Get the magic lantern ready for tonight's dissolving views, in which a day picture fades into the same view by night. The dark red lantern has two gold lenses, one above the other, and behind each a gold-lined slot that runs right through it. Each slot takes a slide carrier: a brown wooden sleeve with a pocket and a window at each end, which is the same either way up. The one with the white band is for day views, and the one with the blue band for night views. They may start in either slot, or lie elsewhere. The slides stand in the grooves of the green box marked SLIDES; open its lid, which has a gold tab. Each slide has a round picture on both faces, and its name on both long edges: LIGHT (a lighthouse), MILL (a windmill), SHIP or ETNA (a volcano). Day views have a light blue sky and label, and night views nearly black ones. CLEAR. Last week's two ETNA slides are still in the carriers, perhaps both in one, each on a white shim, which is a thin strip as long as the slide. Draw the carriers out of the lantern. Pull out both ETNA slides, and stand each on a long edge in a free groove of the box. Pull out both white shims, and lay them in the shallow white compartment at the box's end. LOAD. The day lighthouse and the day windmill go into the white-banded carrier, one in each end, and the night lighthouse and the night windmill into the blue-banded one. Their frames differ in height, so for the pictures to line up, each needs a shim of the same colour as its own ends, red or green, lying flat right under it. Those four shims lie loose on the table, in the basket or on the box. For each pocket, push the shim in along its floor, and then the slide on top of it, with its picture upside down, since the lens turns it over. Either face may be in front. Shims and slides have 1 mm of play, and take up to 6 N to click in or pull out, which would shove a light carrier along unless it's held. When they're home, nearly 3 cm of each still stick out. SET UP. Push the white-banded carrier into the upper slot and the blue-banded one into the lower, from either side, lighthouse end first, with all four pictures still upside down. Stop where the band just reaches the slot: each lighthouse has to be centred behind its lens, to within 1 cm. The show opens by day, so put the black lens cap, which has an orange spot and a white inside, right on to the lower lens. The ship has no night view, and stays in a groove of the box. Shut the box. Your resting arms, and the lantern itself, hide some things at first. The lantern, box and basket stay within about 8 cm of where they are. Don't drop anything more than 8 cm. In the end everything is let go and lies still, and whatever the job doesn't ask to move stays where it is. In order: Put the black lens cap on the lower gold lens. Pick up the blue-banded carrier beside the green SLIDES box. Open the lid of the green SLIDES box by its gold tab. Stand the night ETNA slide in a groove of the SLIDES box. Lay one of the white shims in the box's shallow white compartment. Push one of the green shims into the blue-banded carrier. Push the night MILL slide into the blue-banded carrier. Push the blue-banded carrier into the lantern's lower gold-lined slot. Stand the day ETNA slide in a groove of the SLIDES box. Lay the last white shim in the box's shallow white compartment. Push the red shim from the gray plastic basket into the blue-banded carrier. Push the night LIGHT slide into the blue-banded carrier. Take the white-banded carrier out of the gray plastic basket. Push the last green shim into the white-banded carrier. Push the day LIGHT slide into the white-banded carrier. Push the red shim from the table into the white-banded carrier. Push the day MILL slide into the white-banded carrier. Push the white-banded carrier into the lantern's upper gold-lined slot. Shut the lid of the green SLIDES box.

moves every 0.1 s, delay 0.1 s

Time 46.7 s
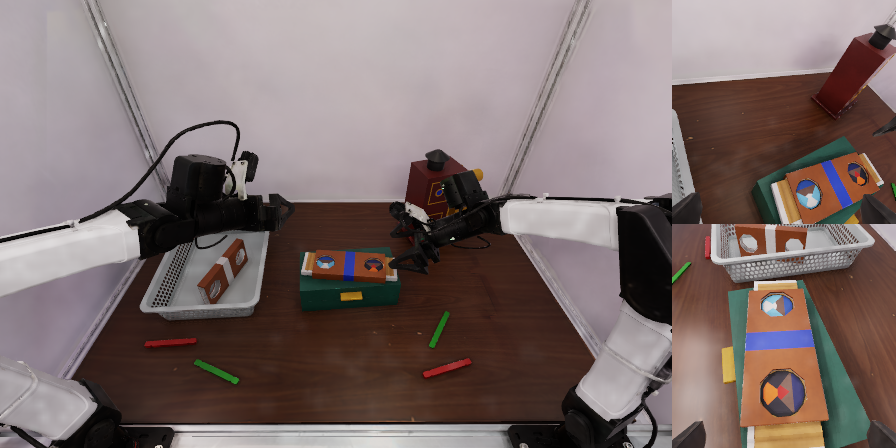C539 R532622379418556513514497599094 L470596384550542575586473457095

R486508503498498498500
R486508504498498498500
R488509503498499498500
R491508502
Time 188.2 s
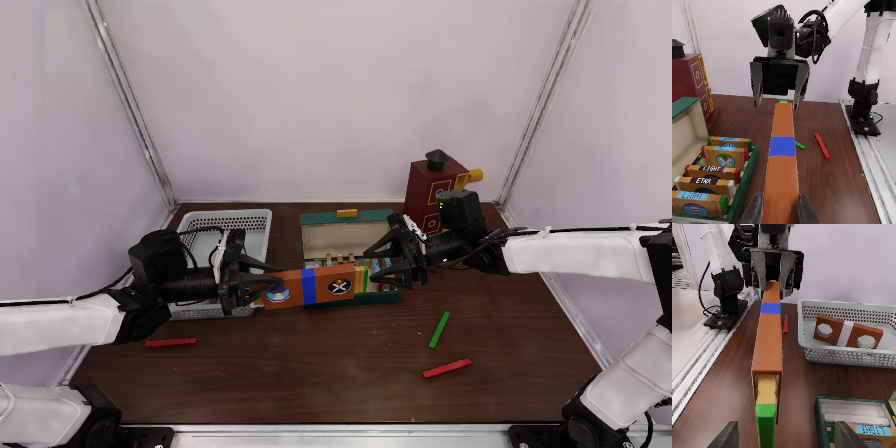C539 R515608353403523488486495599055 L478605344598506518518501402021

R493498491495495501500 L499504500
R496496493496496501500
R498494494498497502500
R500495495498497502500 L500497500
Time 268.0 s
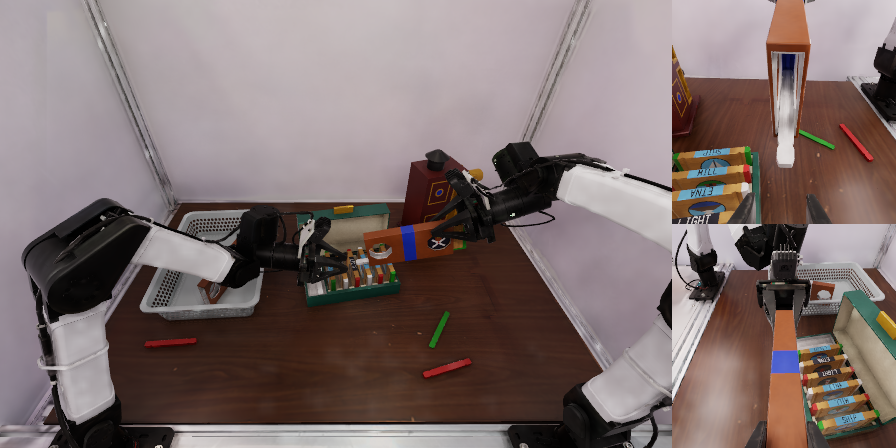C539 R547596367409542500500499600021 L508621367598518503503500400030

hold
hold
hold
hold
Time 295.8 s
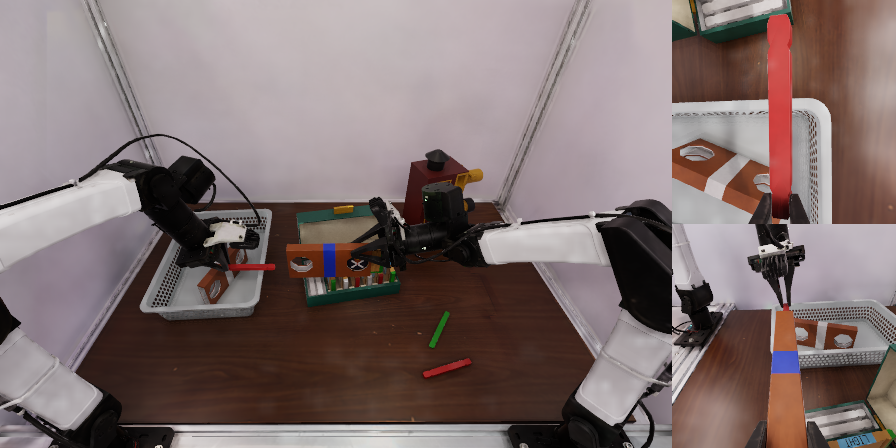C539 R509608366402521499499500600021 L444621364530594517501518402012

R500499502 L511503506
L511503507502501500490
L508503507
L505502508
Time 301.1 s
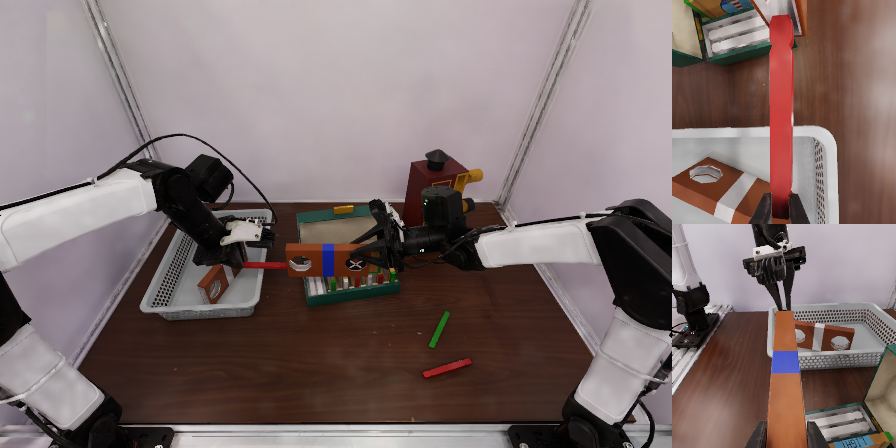C539 R508609366402519499499500600021 L451621366531593519499520402012

L506505499
L504504500
L502503500
L501504500
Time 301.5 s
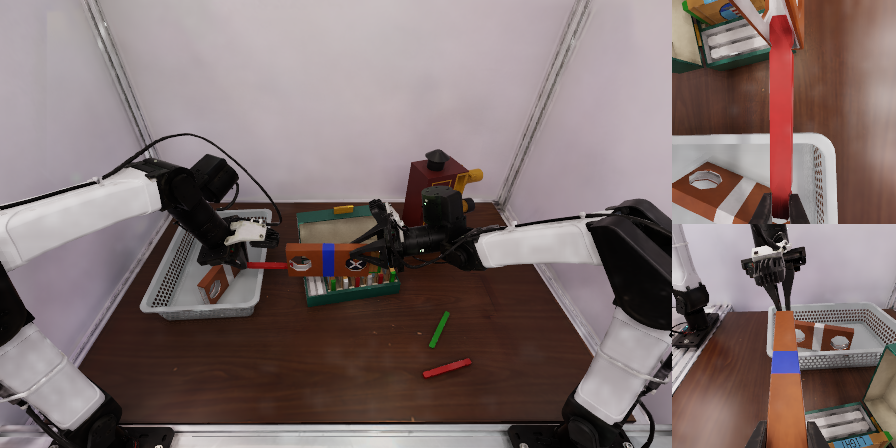C539 R508609366402519499499500600021 L453621366531593518499520402012

L500504500
L500504500
L500504500
L500504500
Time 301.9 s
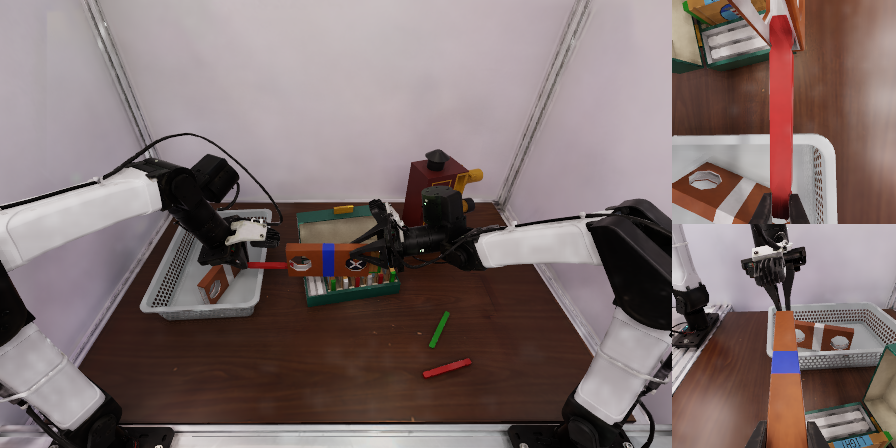C539 R508609366402519499499500600021 L453621366531593518499519402012

L499502500
L499501500
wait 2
L502502500
L505502500500500499490
L508503501
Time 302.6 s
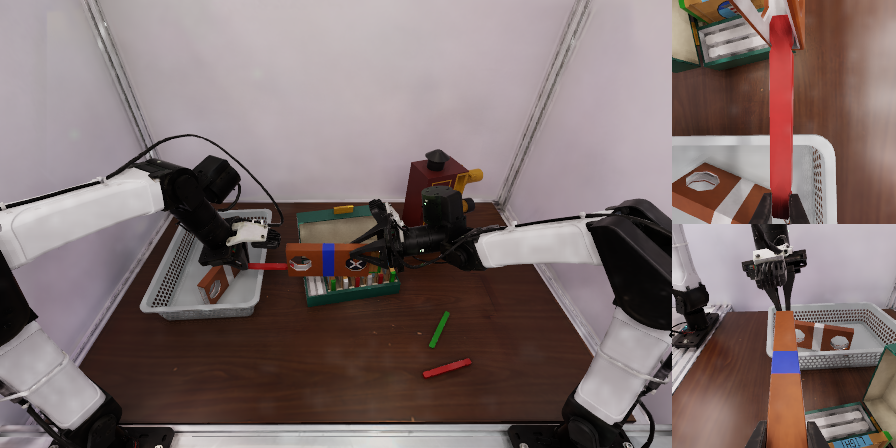C539 R508609366402519499499499600021 L453622366531594517499518402012

L508503501
L509503501
L509503501
L509503501
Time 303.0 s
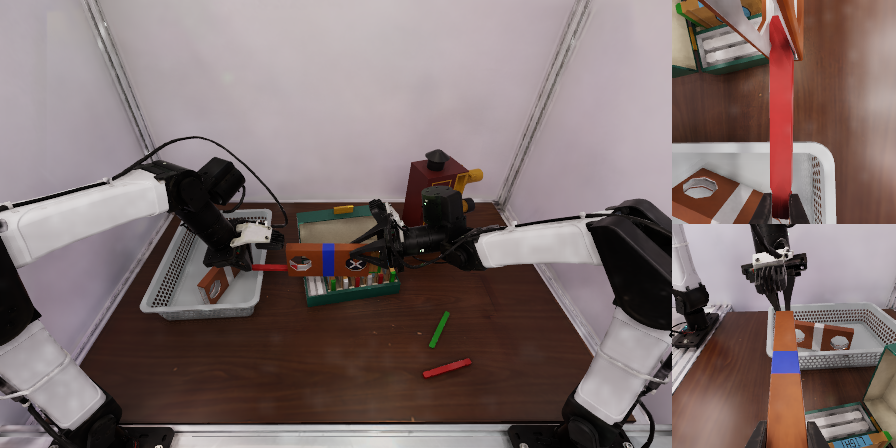C539 R508609366402519499499499600021 L455623366531594517499518402012

L509503501
L510503501
L509503501
L510503501
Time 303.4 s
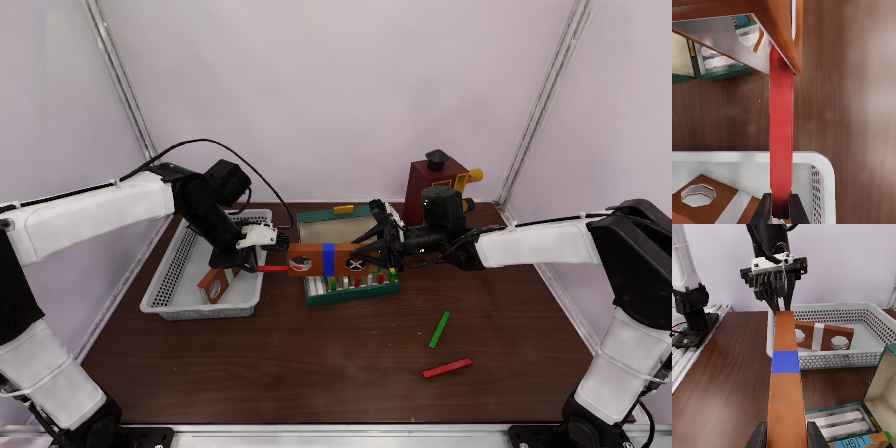C539 R508609366402519499499499600021 L458624366531594517499518402012

L510502501
L510502501
L510502501
L510502501
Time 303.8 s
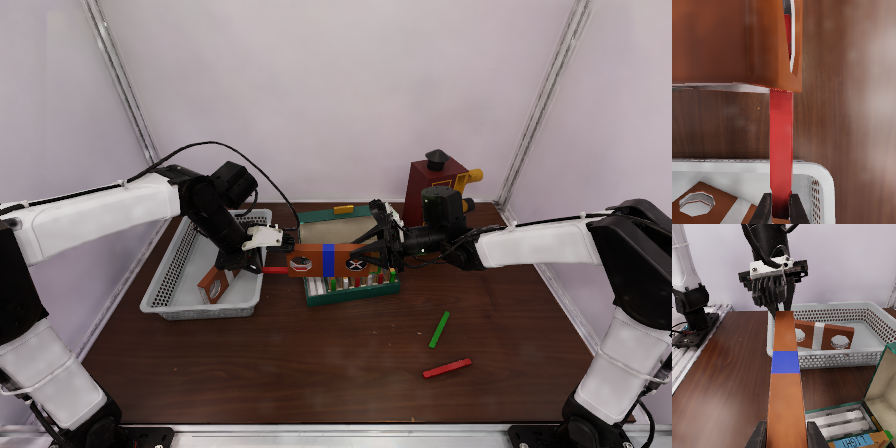C539 R509609366402520499499500600021 L461625366531593517499518402012

L509502501
L509502501
L509502501
L509501501
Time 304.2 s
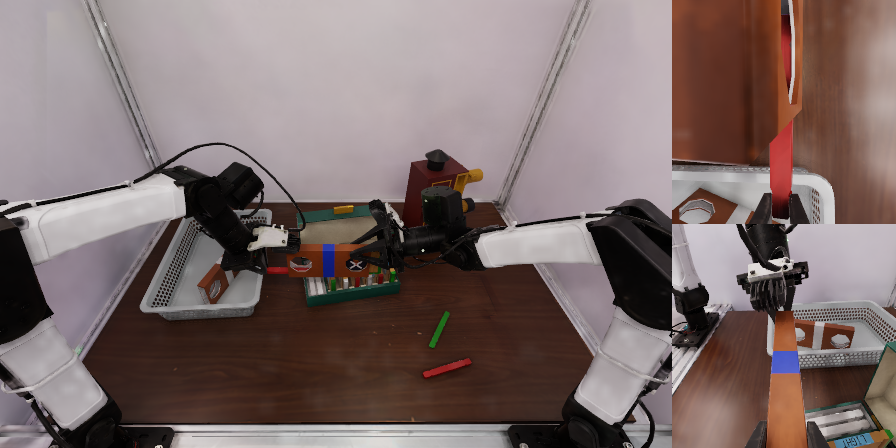C539 R509609366402520499499500600021 L463625366532593517499519402012

L509501501
L509501502
L510501502
L507501501
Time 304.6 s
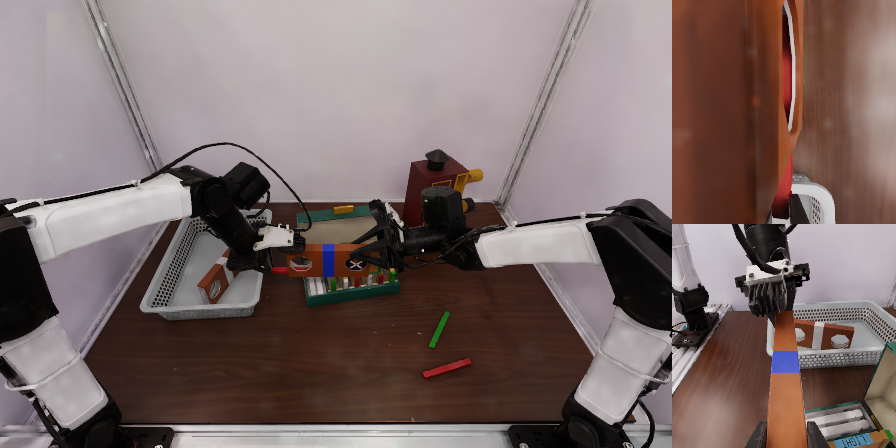C539 R509609366402520499499500600021 L466625366532593517499519402012

L507500501501500498490
R500498499 L507500501
R499498498501499501490 L509499501501501497490
R499497498 L512498501501502496490
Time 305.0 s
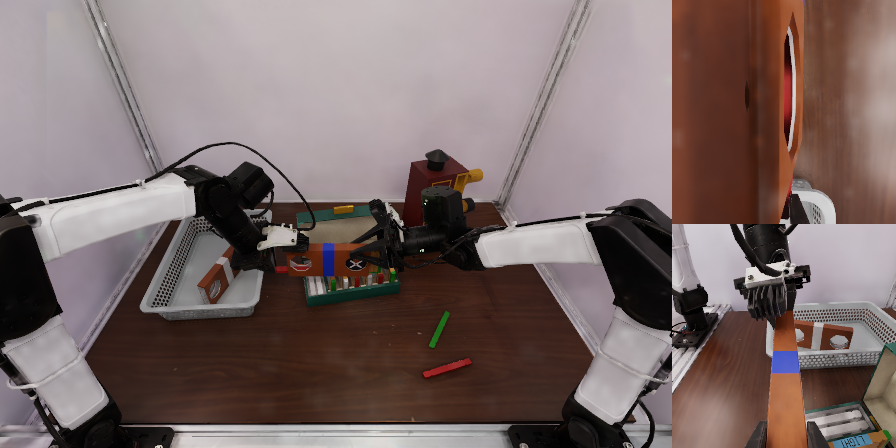C539 R509609366402519500499500600021 L467625366532593518500519402012

R499497498 L514498501501502495490
R499496498 L516497501501502494490
R499496498501499502490 L517497501501502494490
R498496497 L519496502501503494490
R498496497 L522495502502503493490
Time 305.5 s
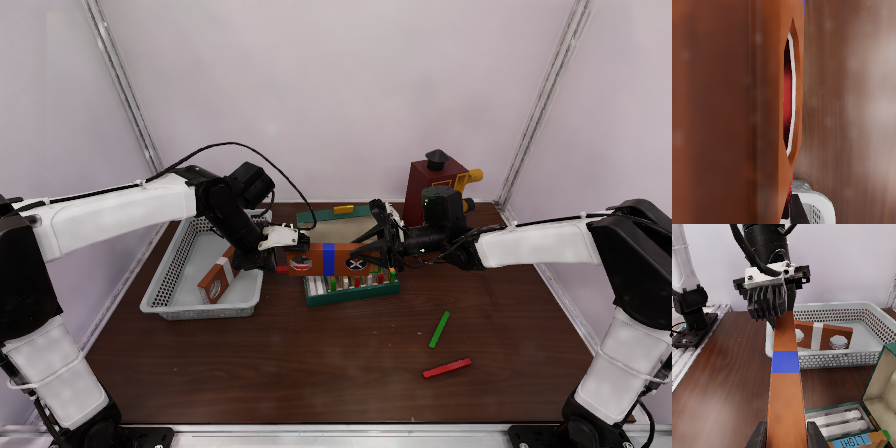C539 R509609366402519500500500600021 L468625366532593518500519402012

R497495496502498502490 L524495502502504493490
R497496496502498502490 L524495501502504493490
R497497496 L522496500501504494490
R497498496 L520498499500504495490
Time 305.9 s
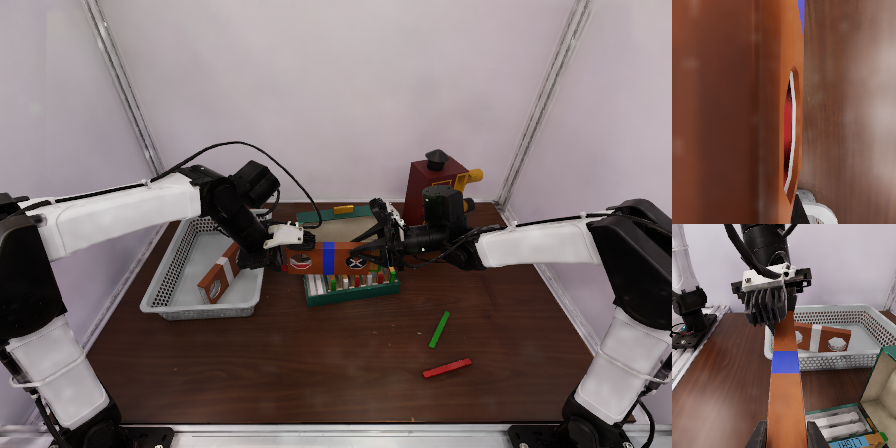C539 R509608367402519500500498600021 L471624367534592519500520402012

R497498495 L518498498500503495490
R497498495 L518498498500503495490
R497498495 L518498497500503495490
R497498494 L518498498501504495490
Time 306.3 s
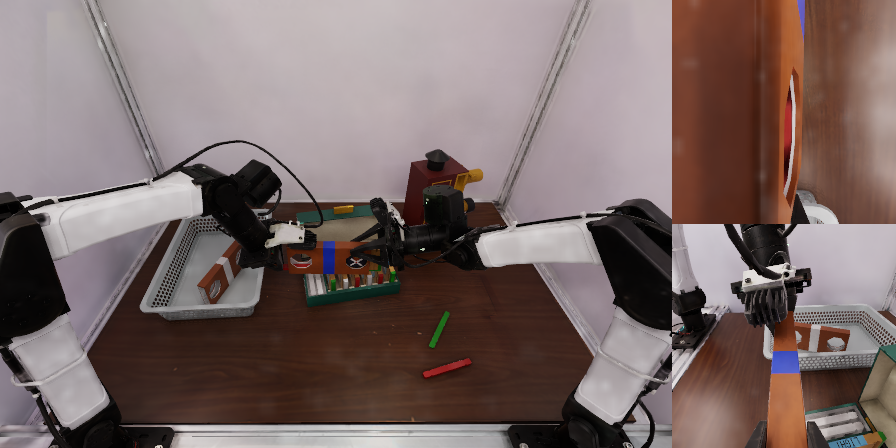C539 R509608367402519500500498600021 L471624367533592519500520402012

R497498494 L518498498501504494490
R497498494 L518499498501504494490
R497498494 L518499498500504494490
R497498495 L517499498500504494490
R498500496500499500490 L507502495499503499490
R500502498499500500490 L496505493498502503490
R500502498 L497505495498501502521
R500502498 L499504496499501502521
R500503497 L499504496499502502519
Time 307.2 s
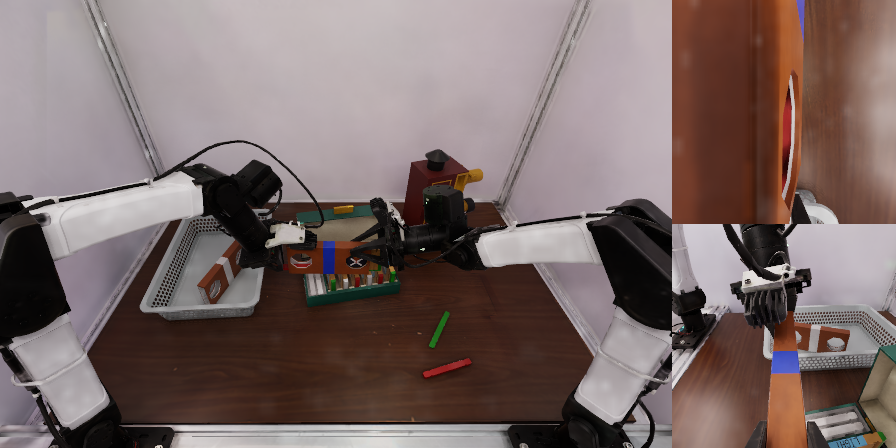C539 R509607367402517501500496600021 L472624367533593518499520402031

R501507497497500498490 L497503497
R501510497495499497490 L481502499
R501511498495500497490 L466502499
R501511498495500497490 L462493499502493498500
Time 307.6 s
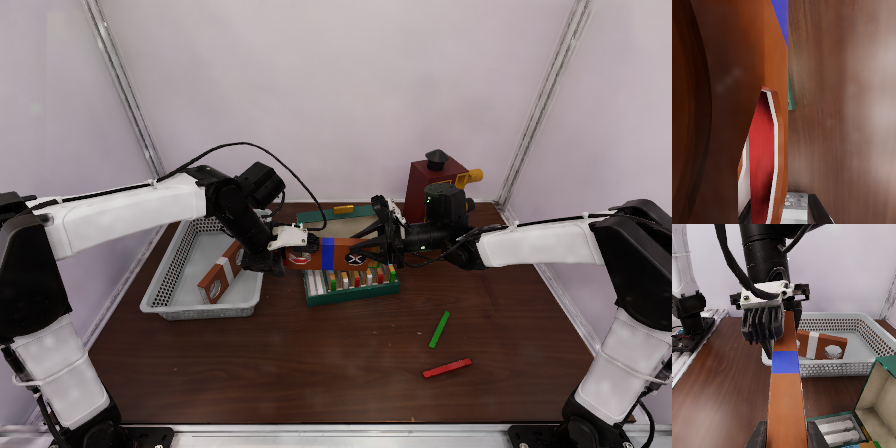C539 R508606367401516501500496600021 L471625367533593518498519402032

R501510498496500497490 L461484499505487494500
R501497512495499497490 L476472497509483491500
R502485525494498496490 L490466497511481489500
R501472537496499497490 L499470499510480489500
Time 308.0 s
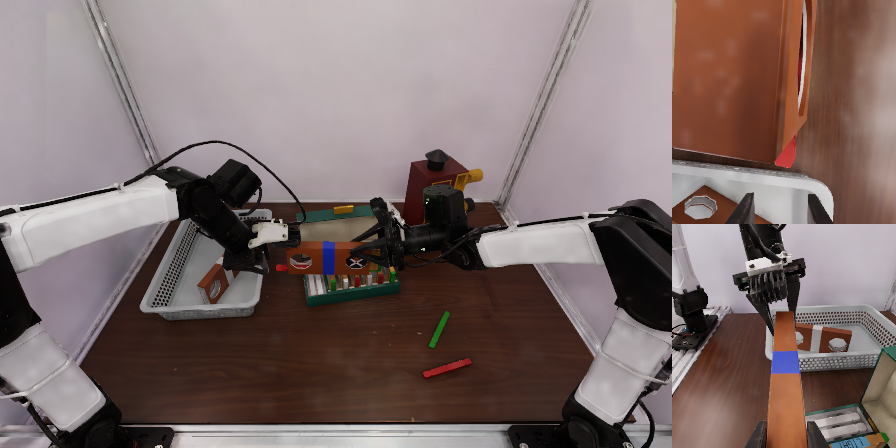C539 R508607367402520498498502600021 L464618366537589527512525404032

R501466544 L501478500508480491500
R504476540 L502484500507481492500
R503485537496500497490 L503488501507480492500
R502486536496499497490 L505488502508479492500
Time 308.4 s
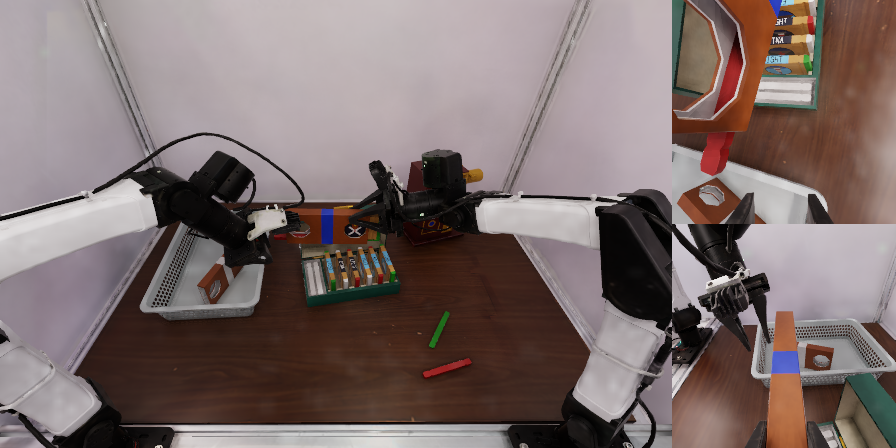C539 R508593379402519499499500600021 L468612366540583539529529409032

R502484536497499497490 L506488503508479492500
R503481538498499498490 L510490505509479491500
R504480539 L512492506510477491500
R504484537498499498490 L512494506510478491500
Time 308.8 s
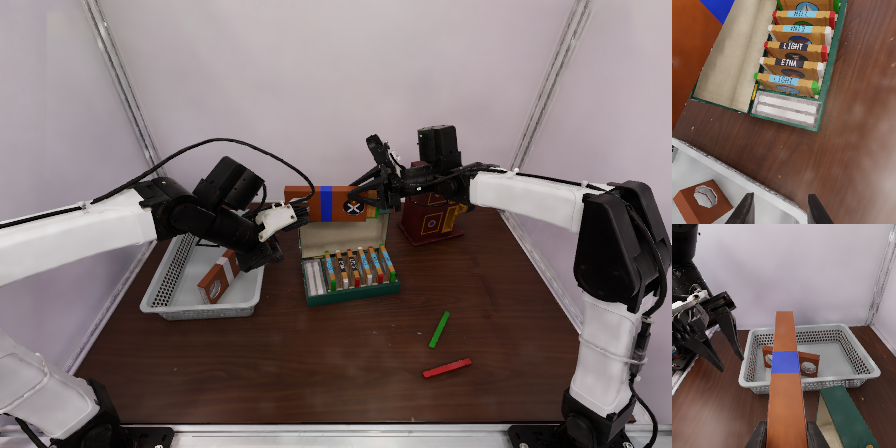C539 R507584389402519499499501600021 L474610365540577549544531416032

R504496541499500499490 L516495507510477490500
R503507544500500499490 L519498509510476490500
R503513544501500500490 L519502511510477491500
R503514533 L524509511509476491500
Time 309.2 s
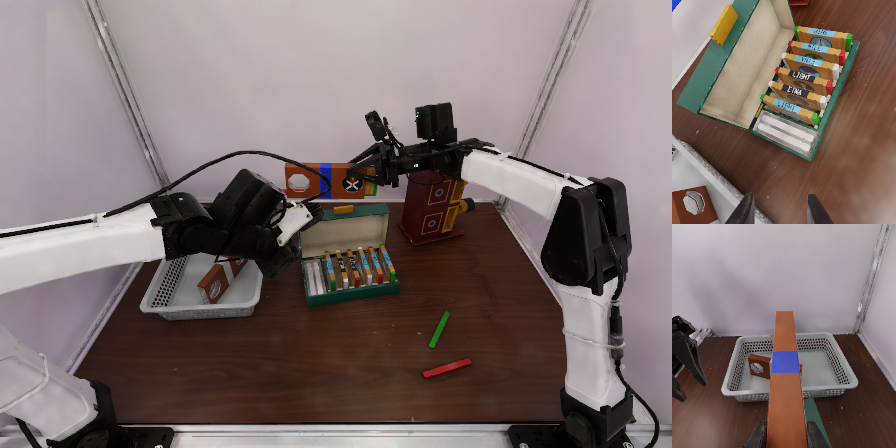C539 R507581401402518499499499600021 L484609363539569561559532426032

R505511518 L526510511510475491500
R505505507 L522507511510476491500
R504499504 L524504512511475490500
R503498504 L527497514513473487500
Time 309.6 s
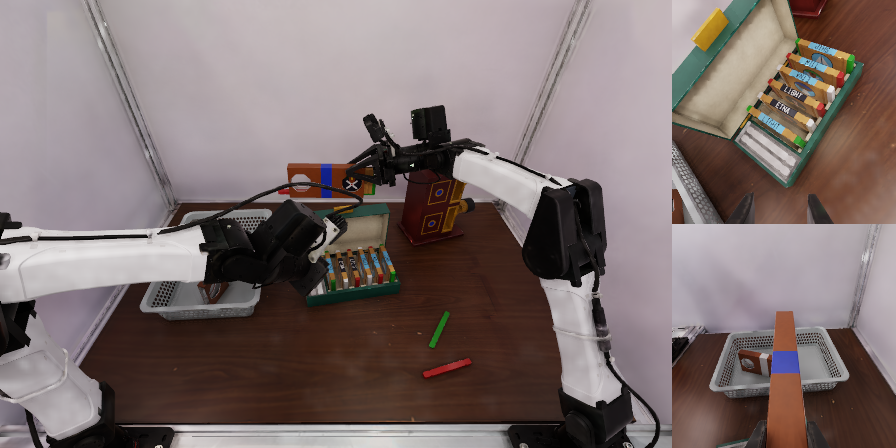C539 R507584405402519500500501600021 L495616362532565569571532437032

R503498504 L522491515513476487500
R503499505 L524495513514475487500
R503502505 L521499512514473486500
R502506505 L523503513516470485500
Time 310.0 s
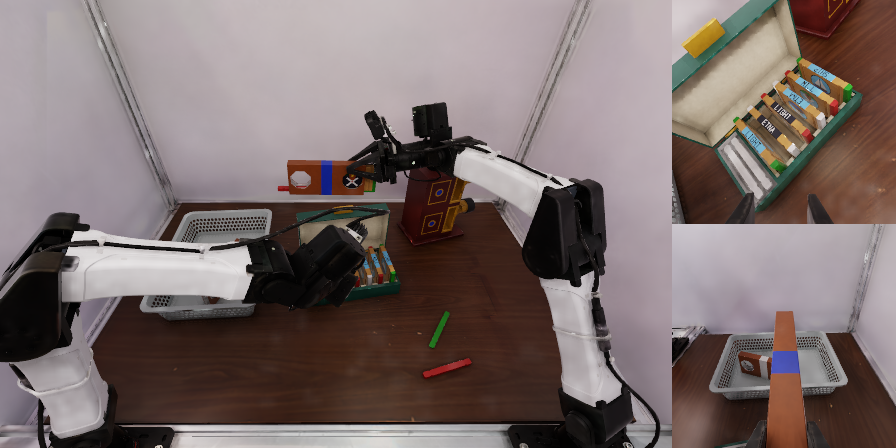C539 R508582405402518499499498600021 L506619363525556579584529454032

R501507503 L521510510516469485500
R499504501 L512513510516468485500
L505513512517467485500
R499498499 L497514512517467485500
